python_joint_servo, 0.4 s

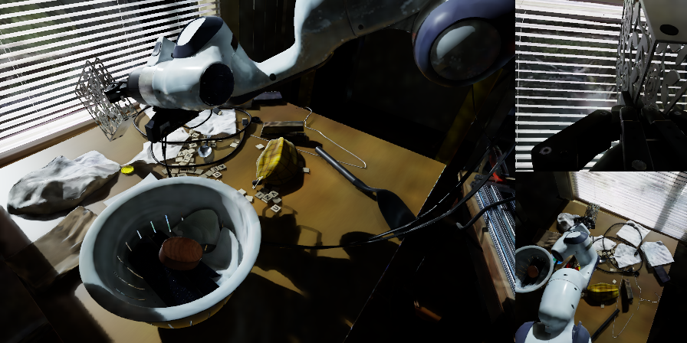R joints -8 66 0 -47 -115 164 117, 957 -119 216, 88 -37 -29, 38 93 -5, 3. Camera 479 465 545, 17 -74 -65, -97 -24 2
arm.servo_j([-0.136, 1.156, 0.002, -0.828, -2.004, 2.856, 2.050])
arm.gripper.move(0.003)

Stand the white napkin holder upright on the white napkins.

arm.servo_j([-0.136, 1.198, 0.002, -0.800, -2.034, 2.852, 2.082])
arm.gripper.move(0.000)
